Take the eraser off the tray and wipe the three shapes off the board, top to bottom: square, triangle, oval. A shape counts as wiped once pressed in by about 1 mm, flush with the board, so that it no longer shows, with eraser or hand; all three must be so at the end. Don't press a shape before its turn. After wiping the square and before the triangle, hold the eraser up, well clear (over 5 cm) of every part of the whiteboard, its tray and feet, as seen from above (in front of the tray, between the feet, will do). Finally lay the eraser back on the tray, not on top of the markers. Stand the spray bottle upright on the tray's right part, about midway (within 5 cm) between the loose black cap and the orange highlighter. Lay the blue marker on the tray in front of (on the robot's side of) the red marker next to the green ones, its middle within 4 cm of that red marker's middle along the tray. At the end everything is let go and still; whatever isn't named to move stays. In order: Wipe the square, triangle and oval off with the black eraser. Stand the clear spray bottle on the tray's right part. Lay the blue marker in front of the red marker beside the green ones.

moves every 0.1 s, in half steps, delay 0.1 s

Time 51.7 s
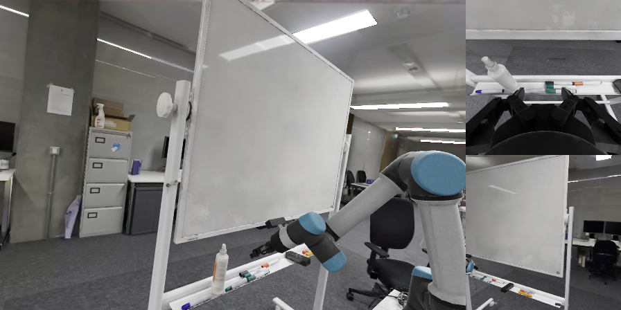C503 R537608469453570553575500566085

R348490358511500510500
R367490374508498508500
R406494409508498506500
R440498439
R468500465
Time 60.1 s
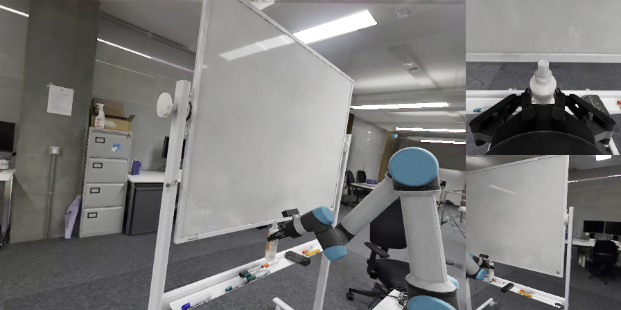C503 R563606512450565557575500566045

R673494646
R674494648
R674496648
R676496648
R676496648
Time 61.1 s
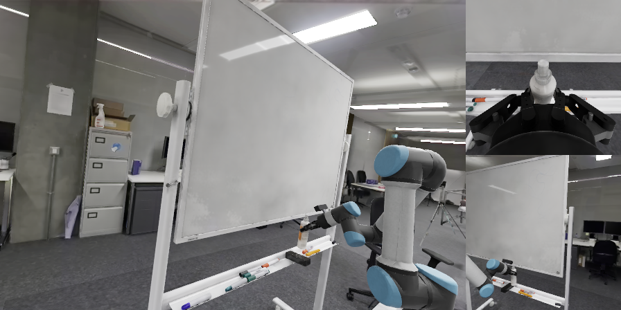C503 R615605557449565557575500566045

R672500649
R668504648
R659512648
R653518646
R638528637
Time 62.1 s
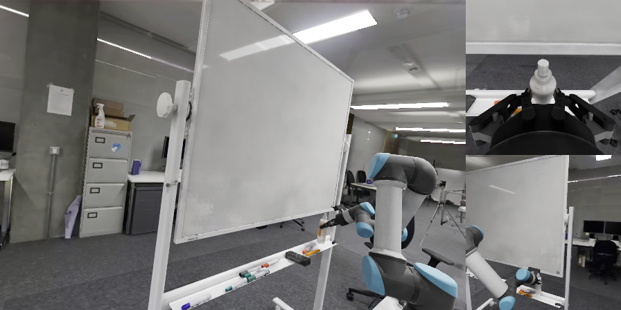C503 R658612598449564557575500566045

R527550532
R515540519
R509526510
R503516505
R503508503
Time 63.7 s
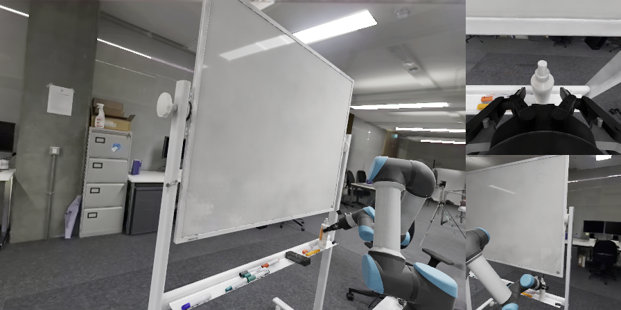C503 R666616600449564557575500567081

R523420382500490492500
R463446367500480485500
R413470358501472479500
R369492349502466475500
R342506343501462471500
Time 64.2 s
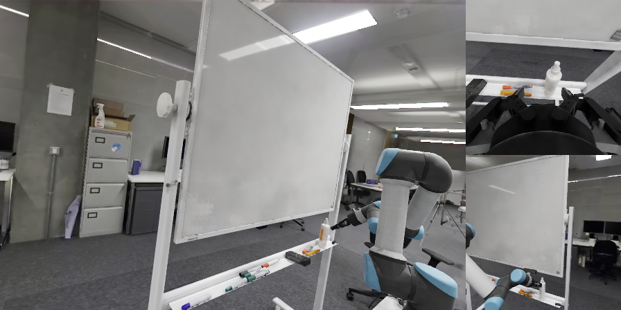C503 R666606583449567554570496571085

R327514339502458468500
R321518339501456467500
R316520338501456467500
R316522336501456467500
R316522336501456467500
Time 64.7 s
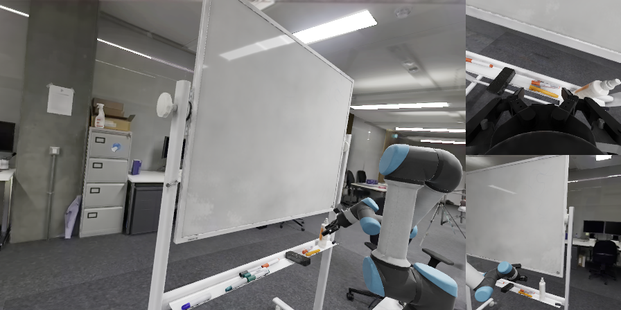C503 R641607560450574544552485584085

R316520336501456467500
R318520335501456467500
R318520337503456466500
R318520337503456466500
R318520337503456466500
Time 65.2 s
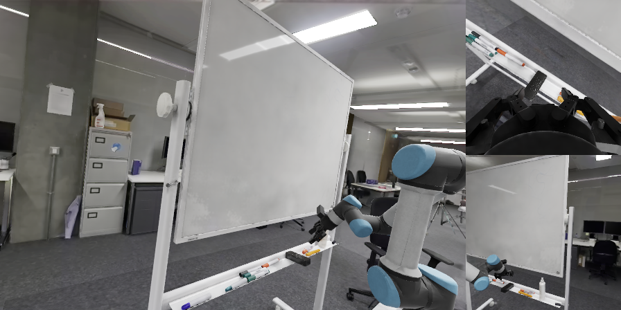C503 R613611537454583533528478594085

R317518340503458466500
R317520340504458468500
R315522342504458470500
R314524345504458470500
R310524348505456472460
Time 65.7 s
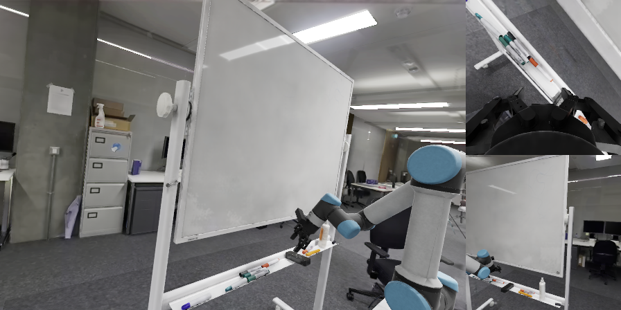C503 R585614514462589525502474596085

R310526348505456474460
R309526348505456474460
R309528348505456474490
R309528350505458474460
R309528350505458474474
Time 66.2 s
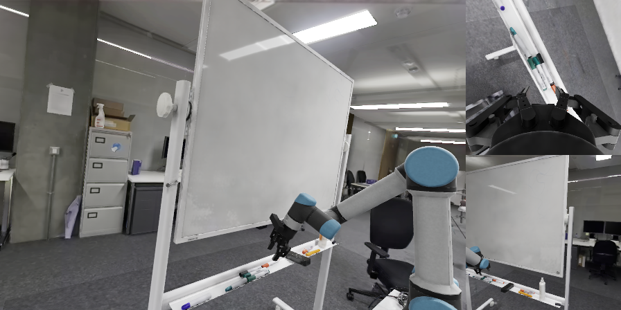C503 R556617492470593519477473593052

R309528350505458474487
R309528350506458476487
R311528350506456476500
R311528350506456476500
R316532354506460476500
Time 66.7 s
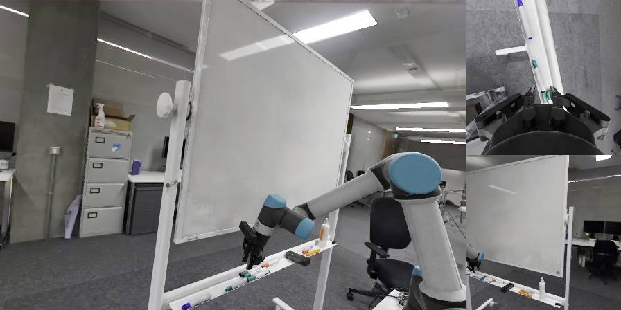C503 R527621470478596516453475585032

R322536359506462478500
R337548369506472482500
R350558380503480487500
R372566400502488491500
R391572415501494496500
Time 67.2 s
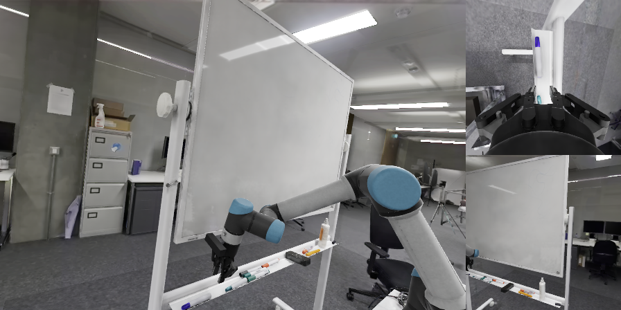C503 R501627451485598515437479575032

R420566439
R443560455
R466544472
R481530482
R491518490
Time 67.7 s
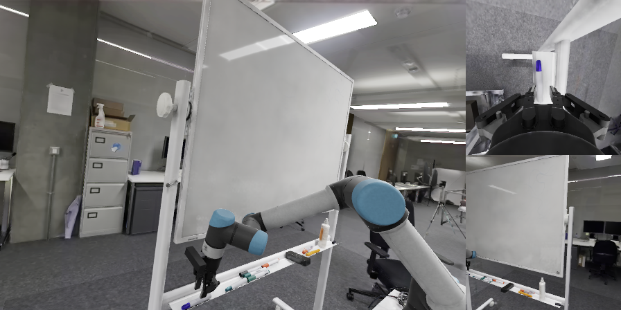C503 R489636442486598515436479574032

R496510493
R499506496
R501504496
R501502496
hold
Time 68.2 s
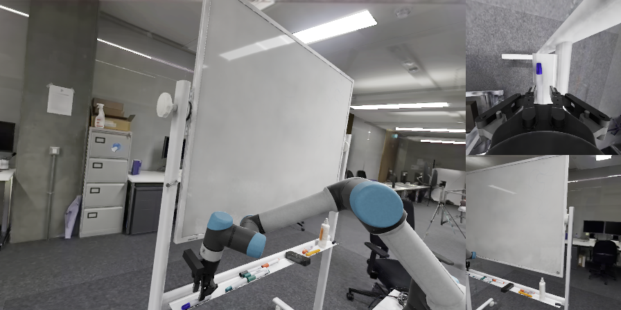C503 R488637442486598515436479574032

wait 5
R500504500
R500508500
R499514498
R499518498
R499518496
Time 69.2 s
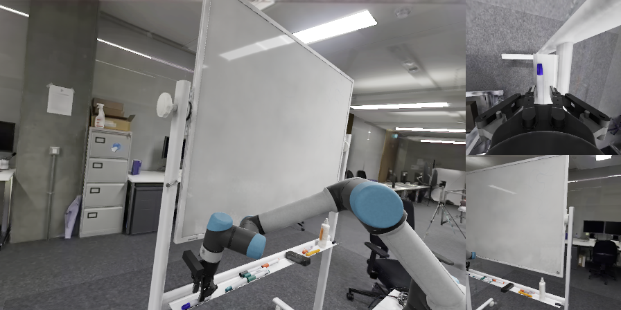C503 R488638441486598515436479574032

R501518496
R501516498
R501514498
R502512499
R500510500
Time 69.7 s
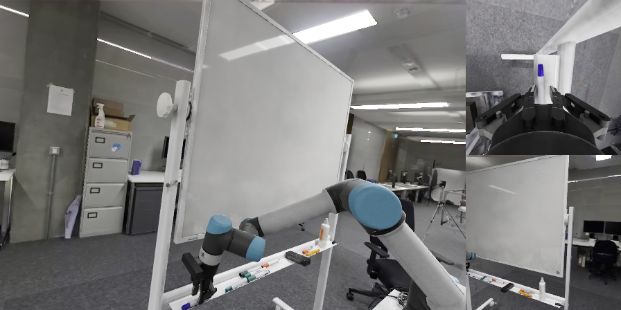C503 R488640441486598515436479574032

R499510502
R497510505
R497508505
R495508505
R496506507
R496506507
R496506509
R496506509
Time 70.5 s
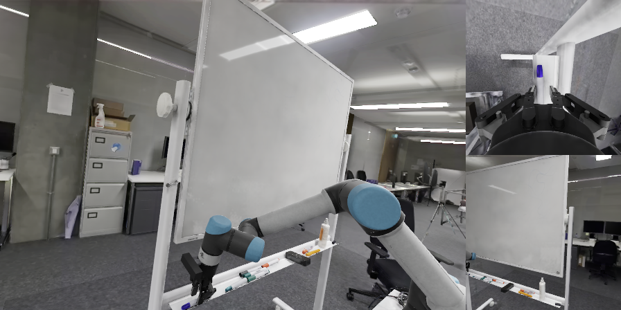C503 R487640441486598516435479573032

R496506509
R495506512
R495504512
R495504512
R494506510
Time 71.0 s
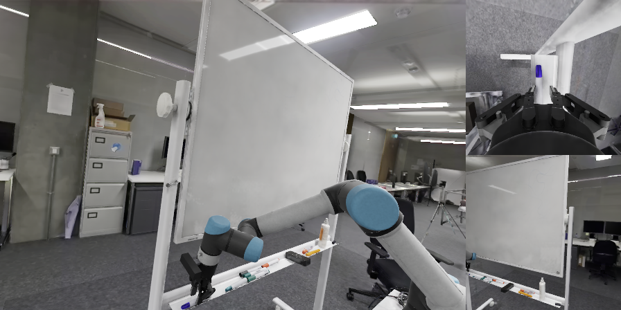C503 R486641442486598516435479573032

R496506507
R498506507
R497506505
R499506504
R499506504
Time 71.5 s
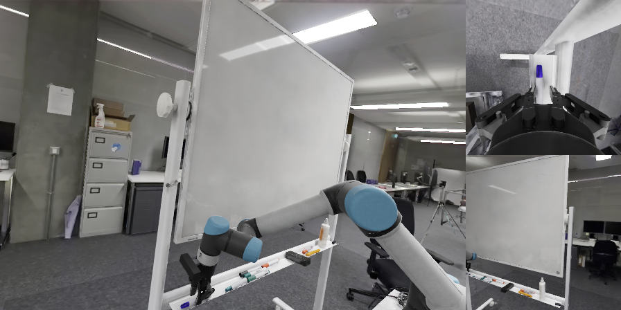C503 R486642442486598516435479573032

R499506504
R499506504
R499506504
R499506504
R499506504
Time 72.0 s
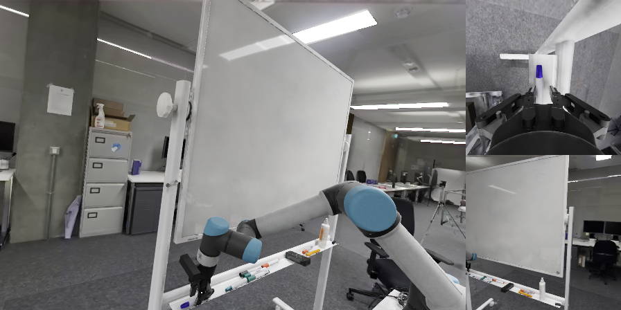C503 R486642443486598516435479573032

R500500500
hold
R502498499
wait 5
R502498499500500500468
R500498500500500500468
R500498500500500500468
hold
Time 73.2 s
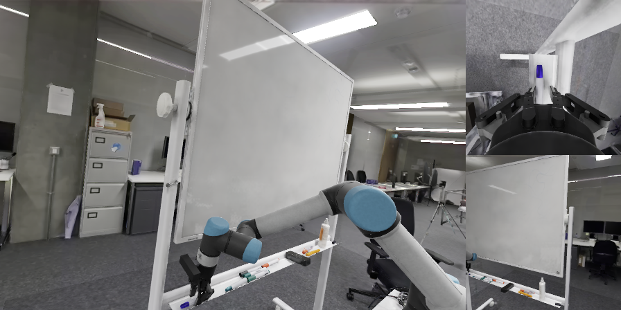C503 R486642443486598515435479573019

R504480501500500500481
R509464502500500500485
R532442518500500500485
R554426533500500500485
R588422559
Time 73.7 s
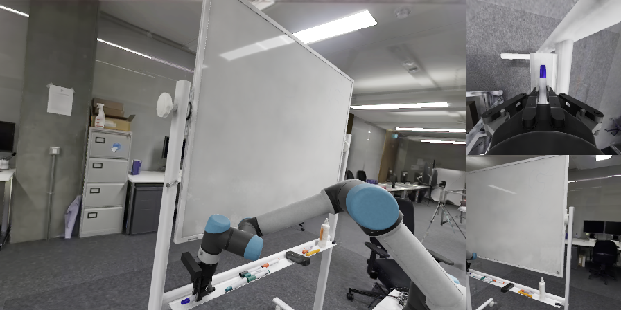C503 R487639443487598515435480574015

R615424581
R640440606
R655454624
R665470638
R671482647
